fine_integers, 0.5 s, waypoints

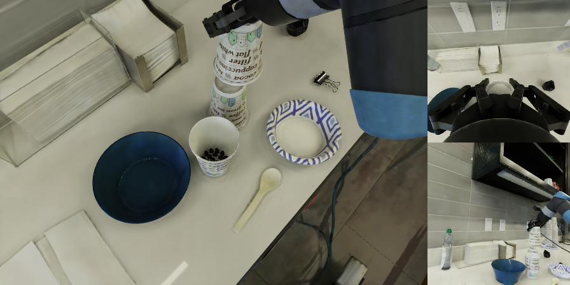R 664 -21 246, 71 1 -71, 0 -100 -1, 53. Camera 391 230 548, 35 -28 -89, -64 -77 -2
66420,-2076,24552,-28949,29,-11994,5268

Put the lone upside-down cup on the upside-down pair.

66739,-332,21502,-28952,35,-11964,5289
